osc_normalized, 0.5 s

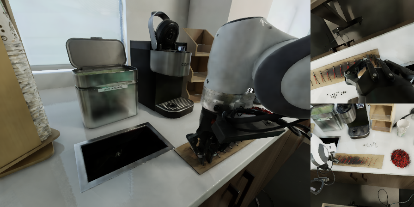R 415 189 26, 0 -1 -100, 39 92 -1, 21. Camera 262 484 331, 74 -53 -42, -56 -83 4

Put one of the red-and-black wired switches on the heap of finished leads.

[0.001, 0.001, -0.015, 0.000, 0.000, 0.000, 0.51]
